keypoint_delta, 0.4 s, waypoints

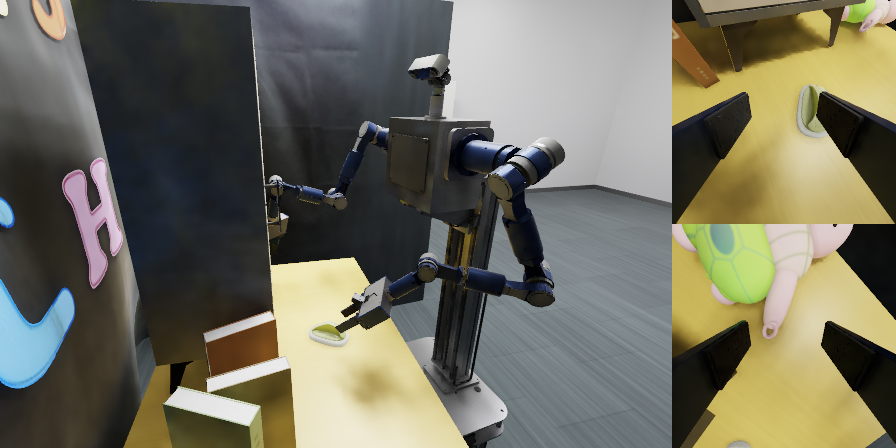R -294 610 1296, -21 97 14, 57 0 82, 69. L 23 626 853, -72 66 21, 23 -6 97, 64. Camera 768, 0 34 94, 100 0 0

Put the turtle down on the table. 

R474572470500500541526499490 L504556563490473508476463541
